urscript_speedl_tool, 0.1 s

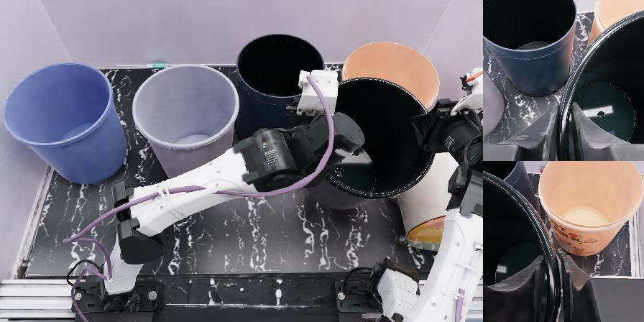R 347 587 443, -16 27 95, 99 5 15, 14. L 131 593 442, 18 29 94, 98 -7 -16, 13. Camera 958, 0 86 51, 100 0 0

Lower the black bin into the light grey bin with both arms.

speedl(in_tool([0.193, -0.097, -0.019, 0.08, 0.42, -0.03]), a=5) # right
rq_move(255) # right
speedl(in_tool([0.195, -0.086, -0.070, 0.16, 0.41, 0.18]), a=5) # left
rq_move(255) # left
